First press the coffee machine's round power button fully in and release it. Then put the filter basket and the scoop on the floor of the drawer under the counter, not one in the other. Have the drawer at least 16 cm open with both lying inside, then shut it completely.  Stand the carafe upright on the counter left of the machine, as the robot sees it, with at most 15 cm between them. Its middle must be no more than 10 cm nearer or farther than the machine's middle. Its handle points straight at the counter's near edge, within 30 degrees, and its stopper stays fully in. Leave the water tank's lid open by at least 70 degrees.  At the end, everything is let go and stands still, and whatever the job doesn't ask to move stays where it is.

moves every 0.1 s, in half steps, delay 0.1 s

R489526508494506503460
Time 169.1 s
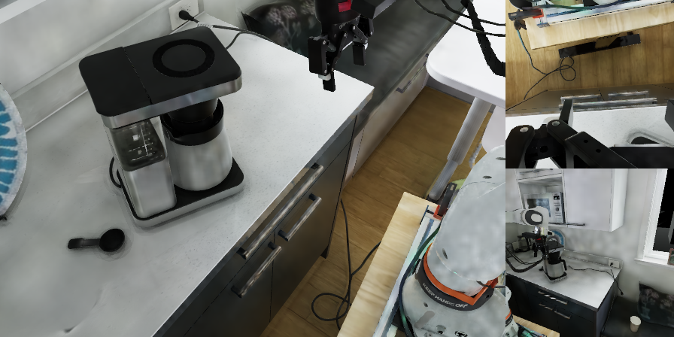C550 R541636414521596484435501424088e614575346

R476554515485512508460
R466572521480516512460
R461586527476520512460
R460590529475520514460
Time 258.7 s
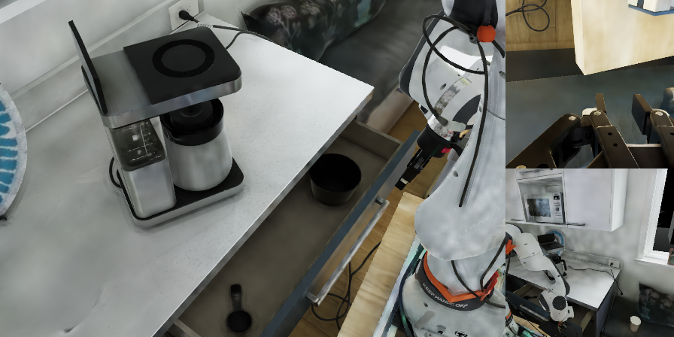C550 R593739439463591484450466420032e590579393

R465508527505500507500
R461510531510500512500
R446516542514500521500
R429518557519498528500
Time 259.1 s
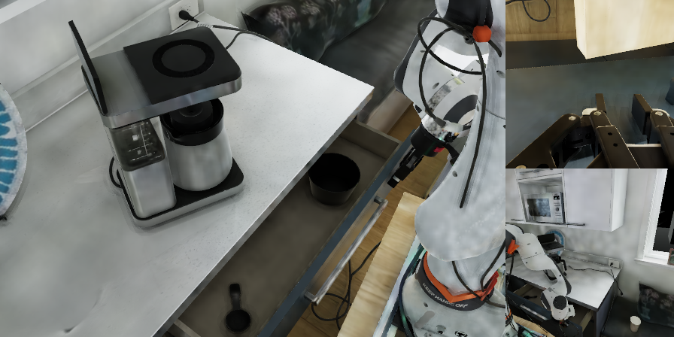C550 R589740442460591487451467420032e588580395

R436512552516498525500
R428512559516498529500
R422512563519498533500
R430508556517498532500
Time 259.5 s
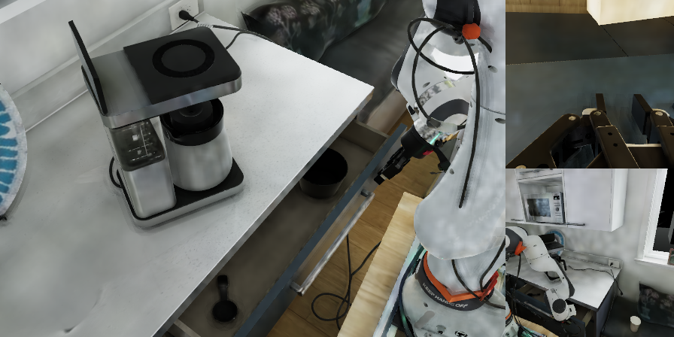C550 R581743448451587496454470417032e586583400

R424510562519498533500
R421512564520498535500
R429510557517498532500
R424512562521498534500
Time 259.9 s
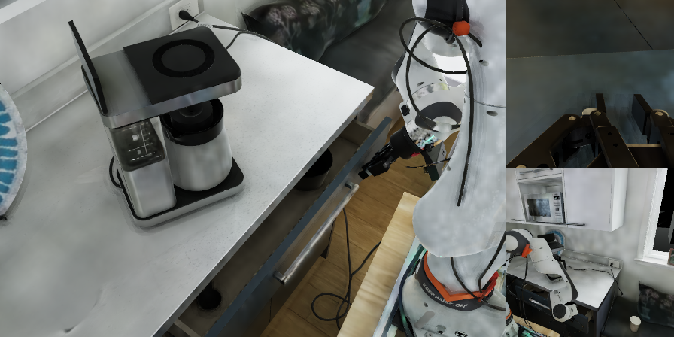C550 R572745455440580503458472414032e585588406

R423512564521498534500
R431510558519498533500
R434508556514498525500
R442504551510498519500
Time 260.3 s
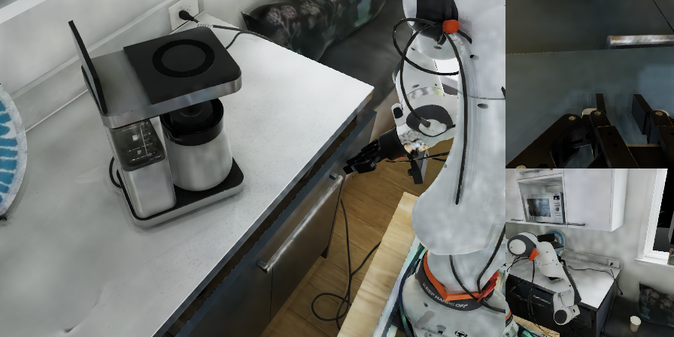C550 R563748461431571510461475411032e584593413

R447500544506498514500
R459494535504498514500
R463490530503500511500
R468490526502500510500
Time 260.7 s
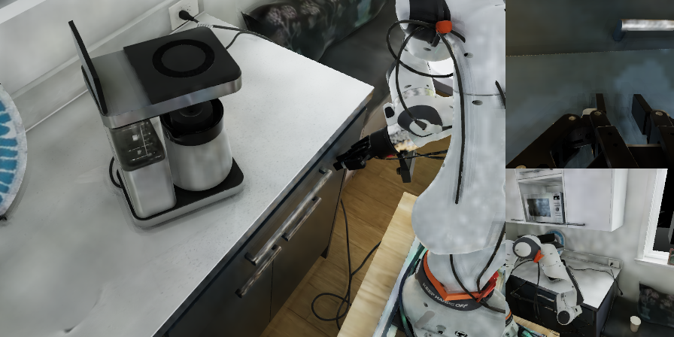C550 R557749466428568512463476410032e582596416

R469490524502500508500
R472490523501500507500
R472490523501500507500
R469488524501500507500
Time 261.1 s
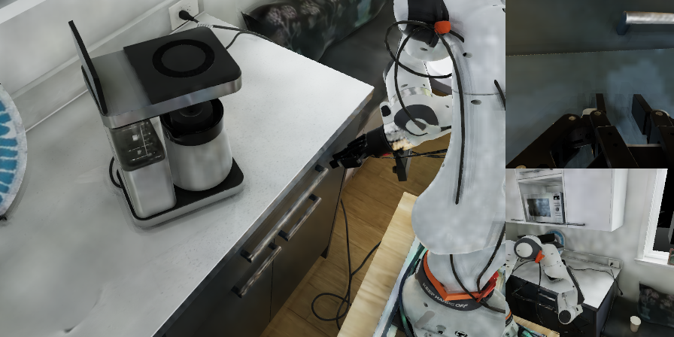C550 R555749468427567512464477410032e582597417

R468488526501500507500
R469488524499502506500
R473488522
R479488518
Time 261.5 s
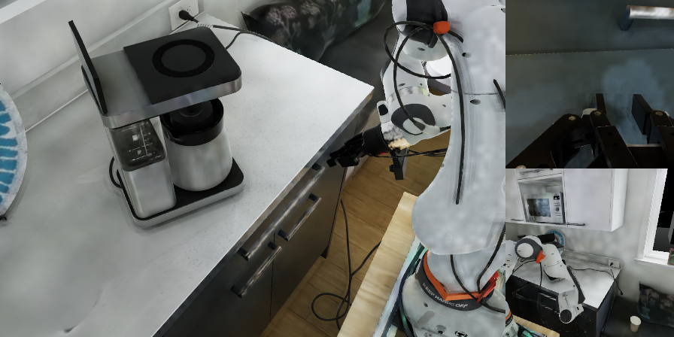C550 R553749469427567512464477410032e582597417

R483488516
R484488514
R485488512
R487490511
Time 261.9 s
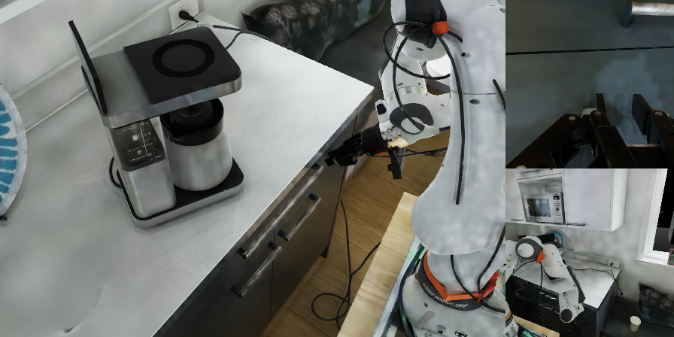C550 R552749470426567512464476410032e581597417

R487490511
R488490510
R515468490
R541448470
R557420449501498503500
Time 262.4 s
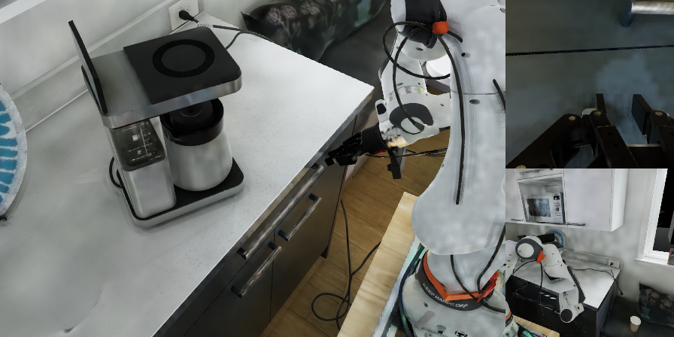C550 R553749470426566512463476410032e582597416

R571398422497496501500
R552374398494492499500
R532394410493492501500
R509384403492490498500
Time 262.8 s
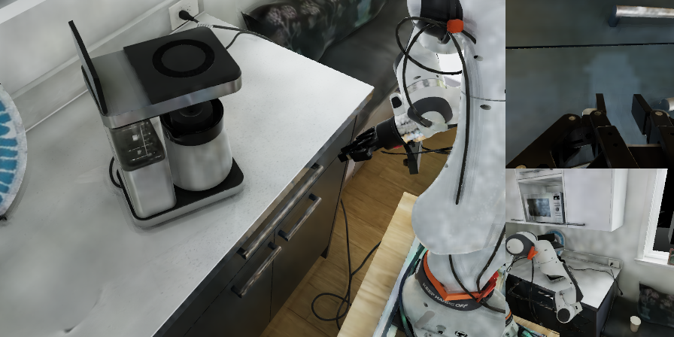C550 R560739465427567510465476410032e585589409

R485384404495488497500
R470380403497488494500
R446380415501488494500
R426384427506490494500
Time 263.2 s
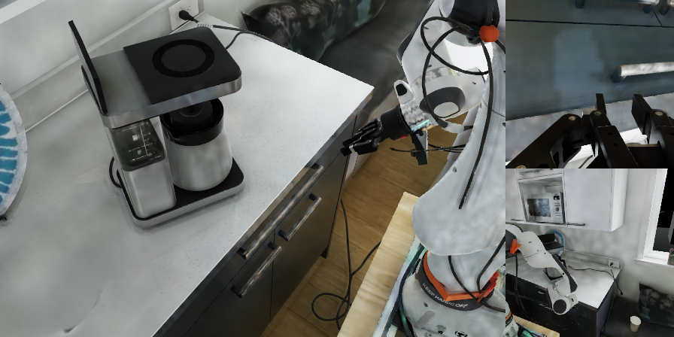C550 R557723457426567505470474408032e589579392

R407394441512490495500
R395404451515492497500
R387412461517492498500
R385418469519494499500
